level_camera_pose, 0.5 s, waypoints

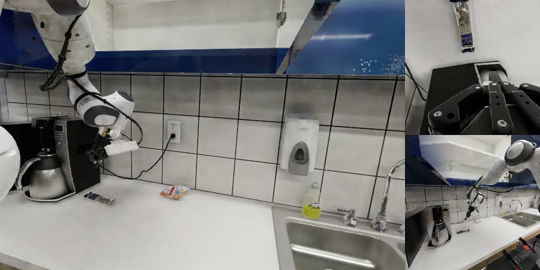R -441 287 806, -47 85 22, -44 -1 -90, 0. Camera 483, 1 17 99, 100 -5 0
R390572452453585522456499410000

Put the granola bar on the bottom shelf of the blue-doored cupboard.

R396583456450584523458500409052
